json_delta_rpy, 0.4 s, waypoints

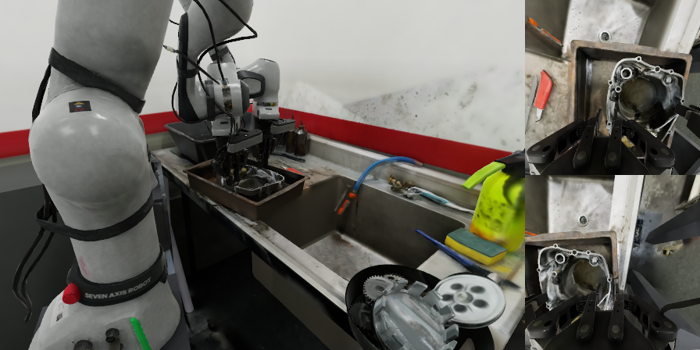R 294 125 111, 7 2 -100, -91 -40 -7, 31. L 436 222 110, -6 -4 -100, -85 -53 8, 28. Camera 65 -701 503, 34 85 -40, 93 -37 0

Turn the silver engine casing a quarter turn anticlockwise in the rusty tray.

{"right": {"position": {"x": -0.6, "y": 1.1, "z": -20.4}, "rotation": {"roll": 0.1, "pitch": 0.3, "yaw": 0.0}, "grip": 0.34}, "left": {"position": {"x": -0.3, "y": 1.0, "z": -24.2}, "rotation": {"roll": 0.2, "pitch": 0.1, "yaw": 0.0}}}
